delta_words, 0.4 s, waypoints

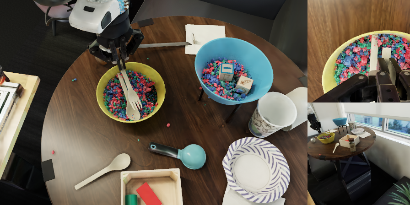R -80 560 389, 5 99 -14, 93 0 36, 8. Camera 668, 0 89 45, 100 0 0

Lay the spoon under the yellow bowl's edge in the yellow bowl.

R right 6 down 37 away 1 tipaway 0 close 8
